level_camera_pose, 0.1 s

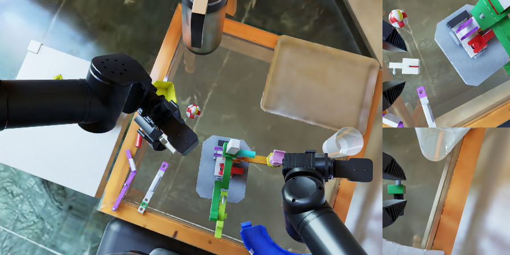R 303 1053 79, 31 95 1, -4 2 -100, 29. L -53 1000 168, 17 97 -19, -73 -1 -68, 45. Camera 1086, 0 98 19, 100 0 0
R576763270531595501496502400029 L487750292517597481427499432045

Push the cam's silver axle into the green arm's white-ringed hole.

R575760269531595501496502400029 L487750292517597480427499432046
